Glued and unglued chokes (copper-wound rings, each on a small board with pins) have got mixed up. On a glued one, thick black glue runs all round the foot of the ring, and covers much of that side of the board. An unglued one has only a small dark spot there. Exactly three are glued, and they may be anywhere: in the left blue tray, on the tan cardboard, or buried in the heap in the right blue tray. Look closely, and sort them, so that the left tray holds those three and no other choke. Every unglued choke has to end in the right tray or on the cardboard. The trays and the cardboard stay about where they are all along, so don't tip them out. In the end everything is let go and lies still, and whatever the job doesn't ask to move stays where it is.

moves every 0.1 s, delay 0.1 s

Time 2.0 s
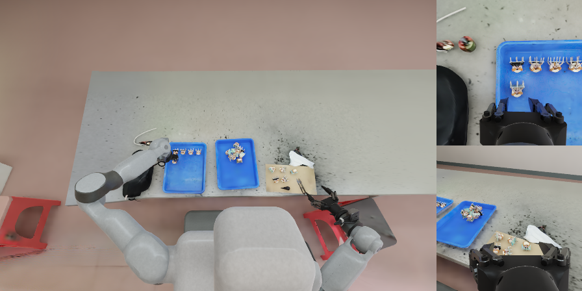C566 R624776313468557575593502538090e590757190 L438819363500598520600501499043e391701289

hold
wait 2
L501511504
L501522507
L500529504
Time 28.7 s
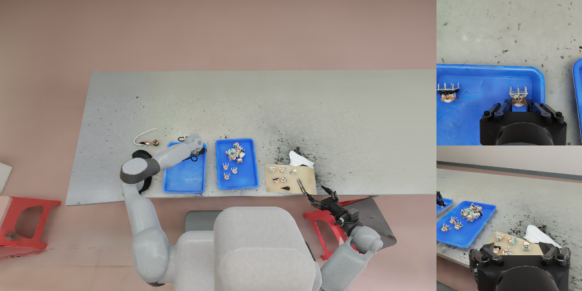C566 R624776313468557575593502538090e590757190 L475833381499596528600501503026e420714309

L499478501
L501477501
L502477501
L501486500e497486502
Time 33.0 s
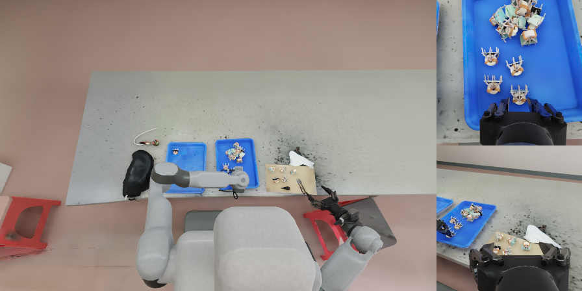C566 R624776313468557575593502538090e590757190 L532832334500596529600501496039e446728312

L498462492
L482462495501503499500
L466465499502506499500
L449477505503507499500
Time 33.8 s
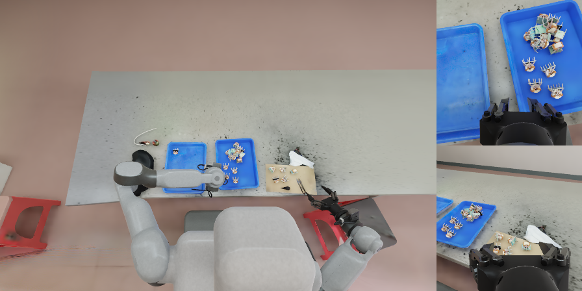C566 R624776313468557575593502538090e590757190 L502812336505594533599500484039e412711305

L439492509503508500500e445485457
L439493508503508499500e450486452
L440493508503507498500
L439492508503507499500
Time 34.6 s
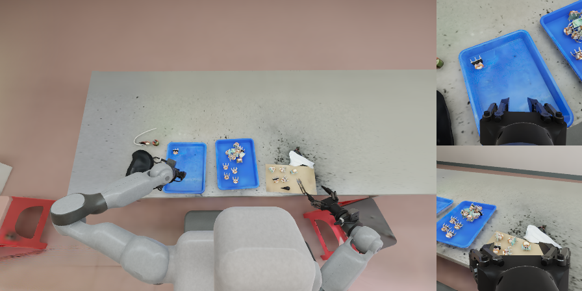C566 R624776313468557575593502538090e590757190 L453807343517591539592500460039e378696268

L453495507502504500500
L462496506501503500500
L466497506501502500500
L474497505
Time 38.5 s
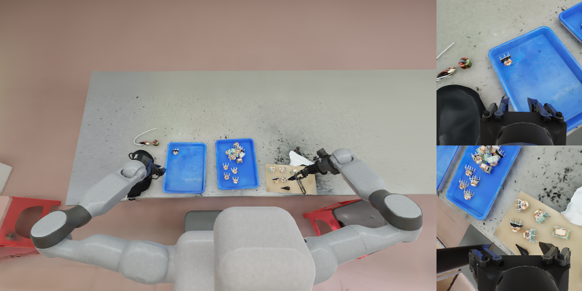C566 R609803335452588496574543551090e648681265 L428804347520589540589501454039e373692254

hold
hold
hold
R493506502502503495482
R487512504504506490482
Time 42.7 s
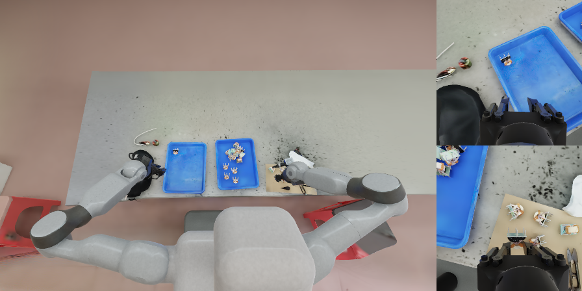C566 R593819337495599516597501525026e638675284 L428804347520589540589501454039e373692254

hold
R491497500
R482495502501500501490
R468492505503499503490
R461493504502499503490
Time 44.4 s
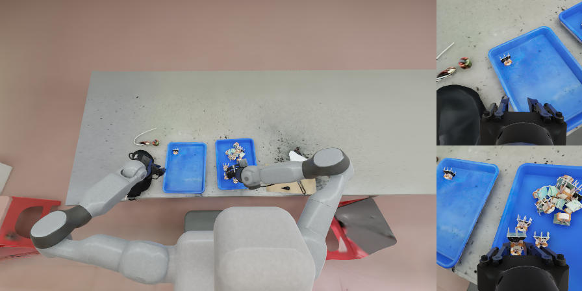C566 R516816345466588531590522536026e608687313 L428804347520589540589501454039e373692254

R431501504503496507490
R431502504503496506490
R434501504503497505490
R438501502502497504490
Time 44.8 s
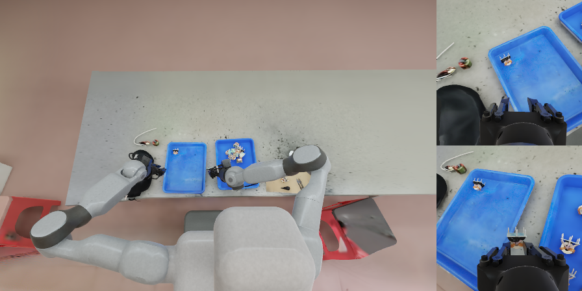C566 R490817348457583534587528541026e593695319 L428804347520589540589501454039e373692254

R447508502501498503490
R455514502e468530502
R472523500e480533498
R484528498
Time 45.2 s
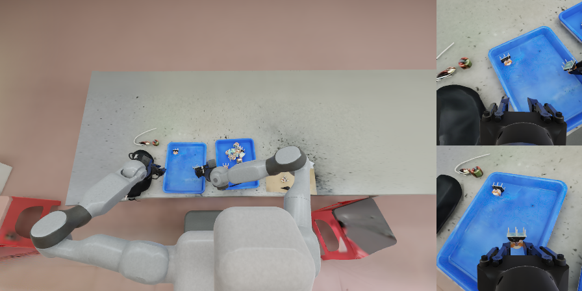C566 R472820349453581535585530544026e580703322 L428804347520589540589501454039e373692254

R495526498
R498521498
R500513499e503518494
R501508498e506517494
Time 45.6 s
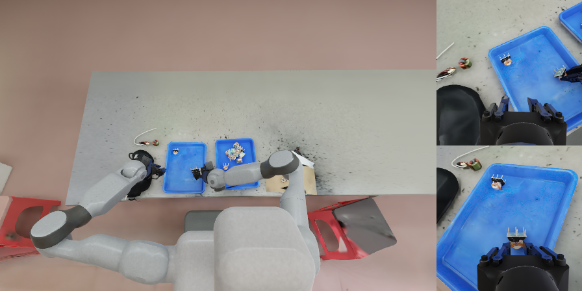C566 R469828349453581534585530544026e576711320 L428804347520589540589501454039e373692254

R500503499499501500514
R501502501500501500514
R500501501500501500512
hold
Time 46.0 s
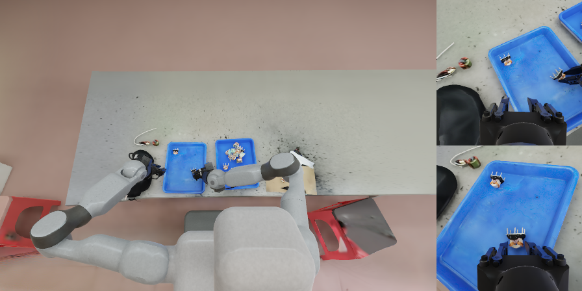C566 R469830349453581534585530544037e578714319 L428804347520589540589501454039e373692254

hold
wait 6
R505492497
R509485493
R515474492
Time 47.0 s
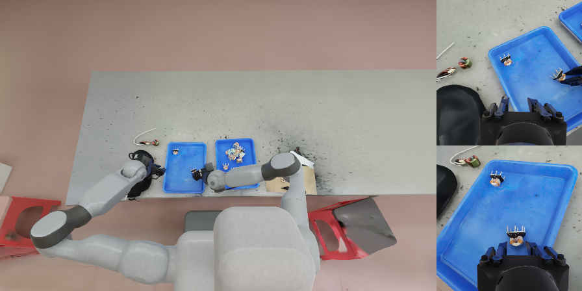C566 R470829347454582534585530543038e579714319 L428804347520589540589501454039e373692254

R519468491499501501500
R531465497496502501500e542481494
R542465504495504502500e551478489
R553475520493507503494
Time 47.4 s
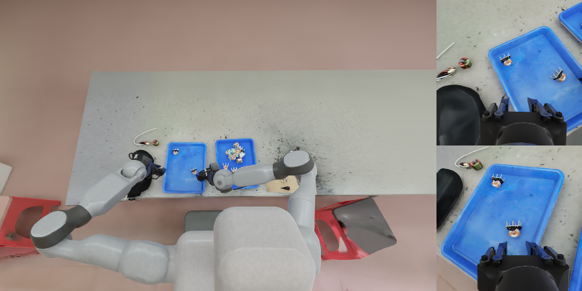C566 R479818343453583531585533541038e591707318 L428804347520589540589501454039e373692254

R558484528492506503494
R562488538492508503492
R563490539492509504495
R562490539492509504500
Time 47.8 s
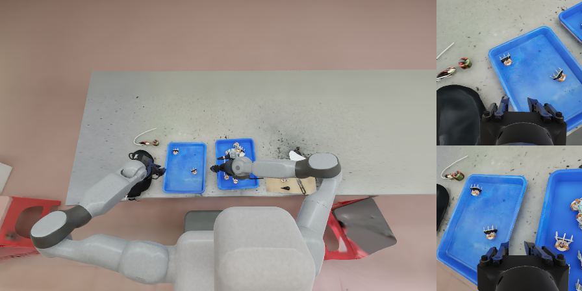C566 R500812352451584523586542529031e609699311 L428804347520589540589501454039e373692254

R563491537492509504500
R558490536493509504500
R556492534494509504500
R549492530495507504500
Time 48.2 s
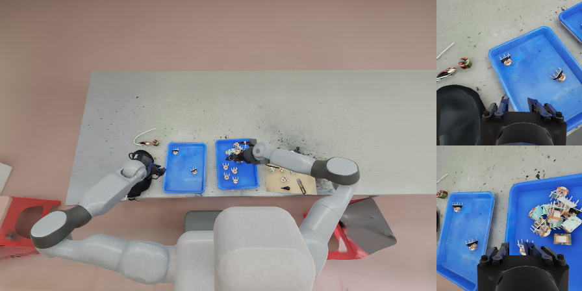C566 R520809362449584518586549516030e620695304 L428804347520589540589501454039e373692254

R545493527495506503500
R537494523497505503500e503488498
R532494521498504503500e500486501
R527498513498502500500
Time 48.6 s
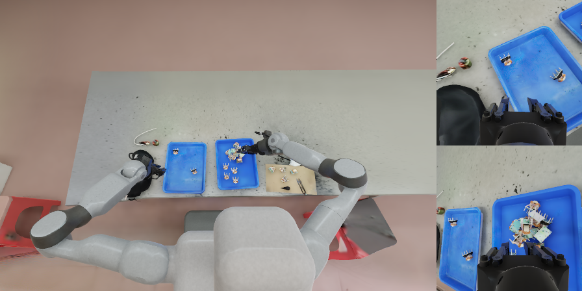C566 R537806373444582516583556505030e624693301 L428804347520589540589501454039e373692254

R521498512499502500500
R510498505
R506500502e499495502
Re498495502
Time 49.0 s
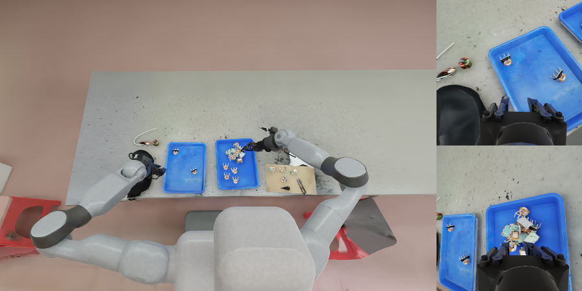C566 R544806377444582515583556502030e624691301 L428804347520589540589501454039e373692254

hold
hold
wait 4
R493508502
R486517505
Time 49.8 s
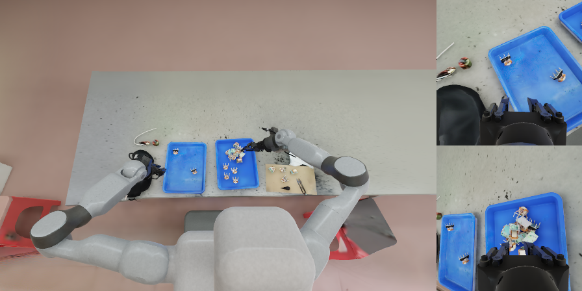C566 R544806377444582516583556502030e623690302 L428804347520589540589501454039e373692254

R482523503
R483524503e479508516
R486519502e481504514
R491517500
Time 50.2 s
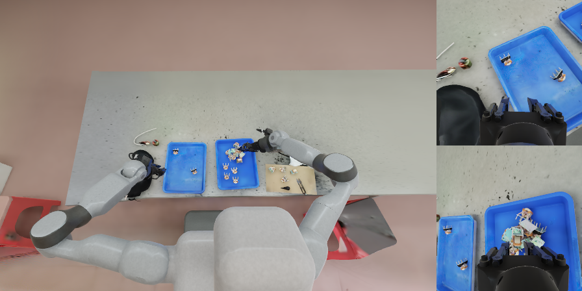C566 R538812379444581516582557502030e618693307 L428804347520589540589501454039e373692254

R494510501
R497506500
R500503500499501500470
R501502499500501500470
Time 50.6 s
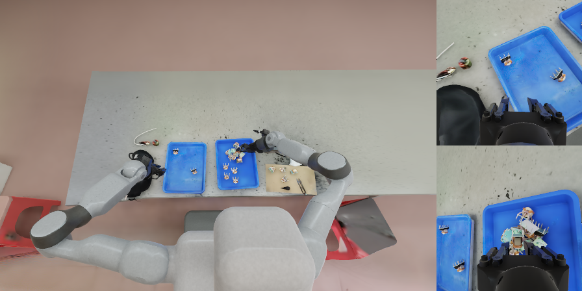C566 R535816379444582515583556502025e614694309 L428804347520589540589501454039e373692254

R501502499500500500481
R501502498499500500487
R501502498499500500487
R500502499500500500487
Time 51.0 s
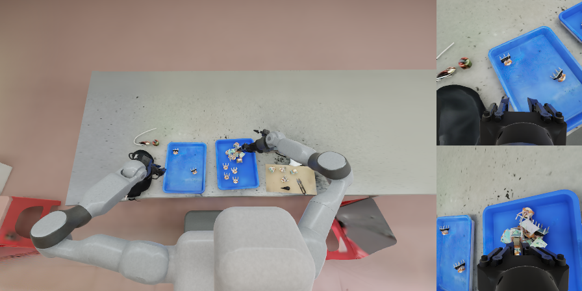C566 R535816380444581516583556502014e614694309 L428804347520589540589501454039e373692254

R500493499
R501483499
R500471501e505477498
R500464504e506473497
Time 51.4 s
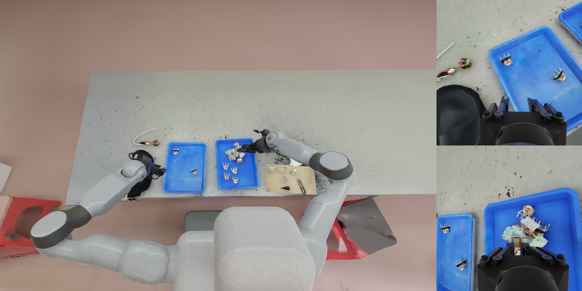C566 R535815378445582515583556502014e615693309 L428804347520589540589501454039e373692254

R501476504
R501490503
R502498500
R501498500
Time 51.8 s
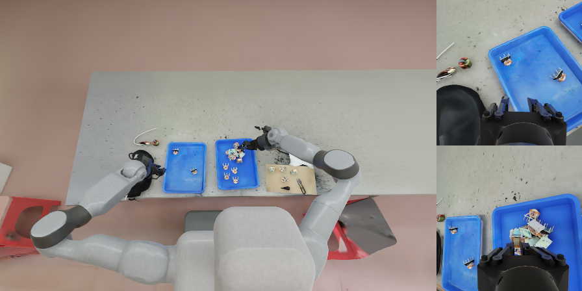C566 R535806379444582516583556502014e616687308 L428804347520589540589501454039e373692254

R501498501
R500498501
hold
hold
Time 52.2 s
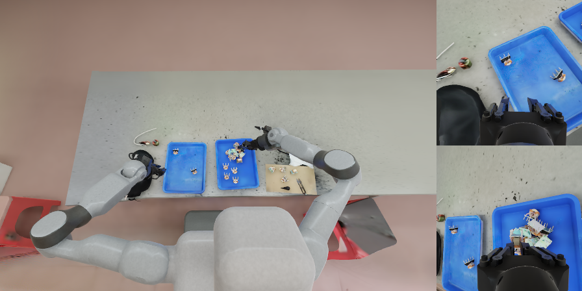C566 R535806379444581516583556502014e617686308 L428804347520589540589501454039e373692254

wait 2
R504499491500501498490
R507498481500502497490
R511497469499504495490
R515498462499506493490
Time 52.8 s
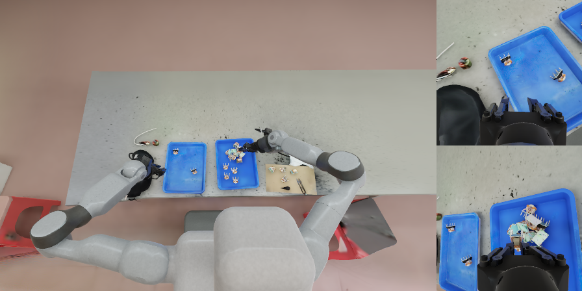C566 R538806374448584517585553500014e620684305 L428804347520589540589501454039e373692254

R516500454499507492490
R517503448498508490490
R512518458497507491490
R506530472498506493490e502518500
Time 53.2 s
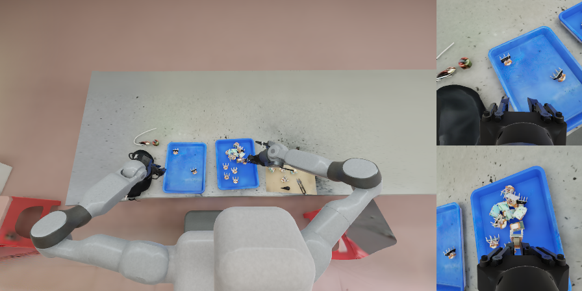C566 R545807359461590520590542490014e627680298 L428804347520589540589501454039e373692254

R504537485498504495490e497526505
R497535491498502498490
R498527500
R496521500
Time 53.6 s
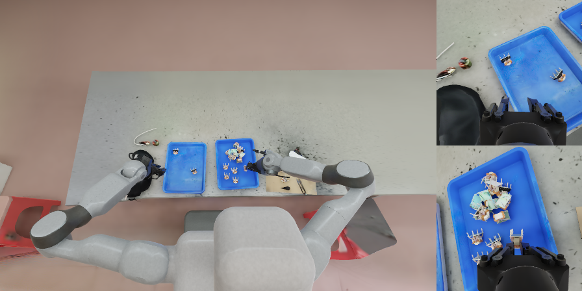C566 R547819352469593521592534483014e626687299 L428804347520589540589501454039e373692254

R498513501e501516499
R499508500e504514496
R498503500500500501514
R500502500500500500514
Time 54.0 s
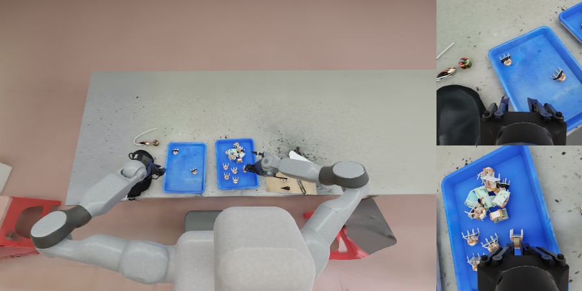C566 R546825351470593520593534483014e625692300 L428804347520589540589501454039e373692254

R500501500500500500512
hold
hold
hold
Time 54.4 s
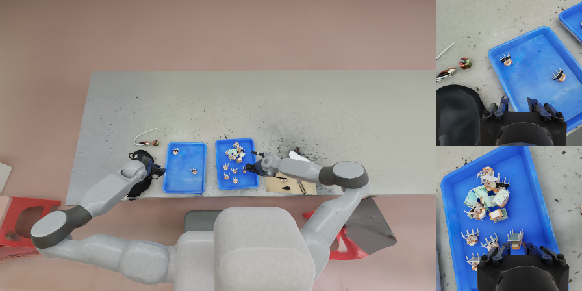C566 R547825351469593520593534483027e626692300 L428804347520589540589501454039e373692254

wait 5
R502492499
R505485497
R506474502501501499500
R506469506501502498500
R496473524501507494515e494497506
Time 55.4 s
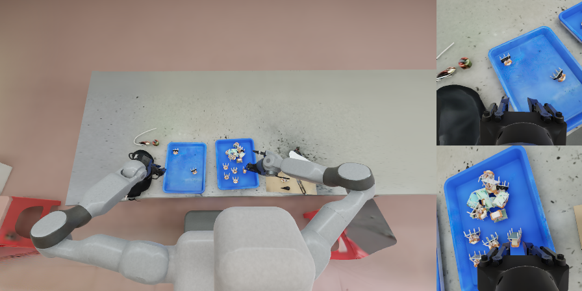C566 R549819351471593521593533483027e627690298 L428804347520589540589501454039e373692254

R489480540501512490515e477506523
R478487546501514489522
R477493545500514488515
R478495541499512488509e450518534
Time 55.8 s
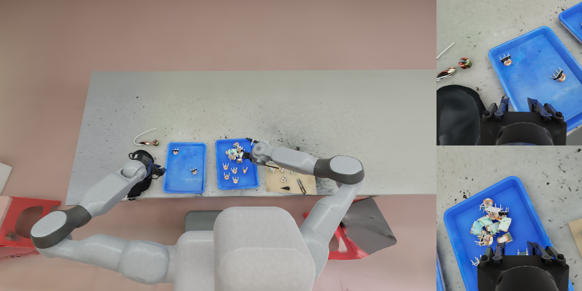C566 R547812364487596525592521467045e621690304 L428804347520589540589501454039e373692254

R479495538499511489500e452523527
R480498530499510493500
R482499525499508494500
R488499521499506495500
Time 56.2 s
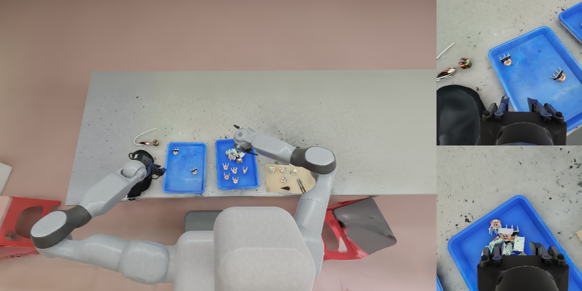C566 R541810380508597523586505450053e601697316 L428804347520589540589501454039e373692254

R489498517500504497500e478521505
R493499508e491519500
R494503499
R498502498
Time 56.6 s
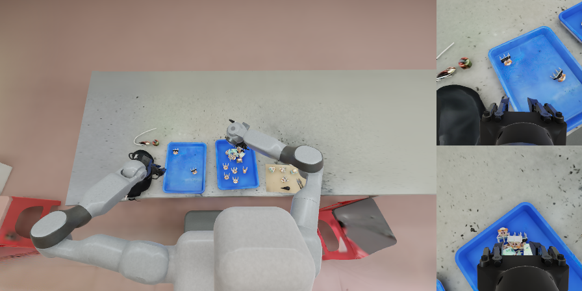C566 R538810386513597523584502445053e593701319 L428804347520589540589501454039e373692254

hold
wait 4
R501511502
R502522503499500499500
R504529504
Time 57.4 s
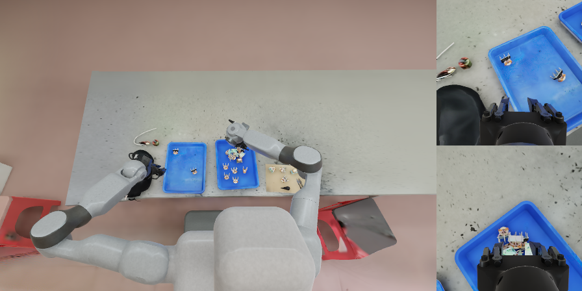C566 R538812387513597522584502445053e592704318 L428804347520589540589501454039e373692254

R504530504e493532494
R504524503e497533492
R501522499
R500512500
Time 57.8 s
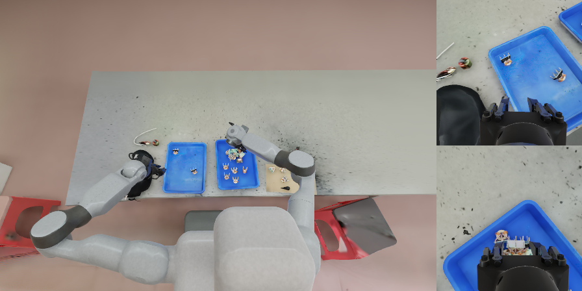C566 R539821389514596522584500446053e589712317 L428804347520589540589501454039e373692254

R500505501
R499501501500500500460e501511496
R500500501500500500460e501511496
R498502498499500501460
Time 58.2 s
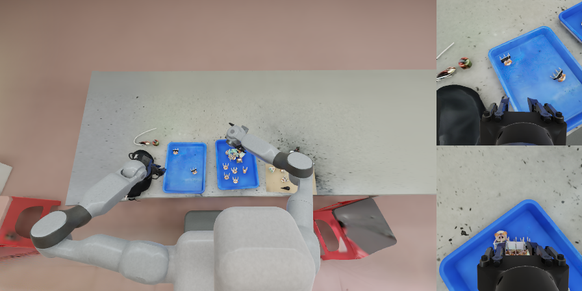C566 R539824389514597522584500446040e588716316 L428804347520589540589501454039e373692254

R500502499500500501464
R501501500500500500464
R501501499500500500464
R502495499
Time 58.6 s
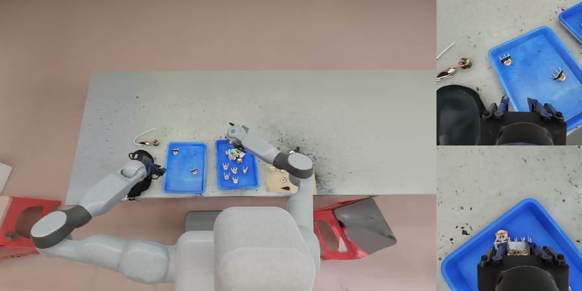C566 R539824389513597522584501445037e589716316 L428804347520589540589501454039e373692254

R504489499
R506480501
R507473504
R505471505e512495498
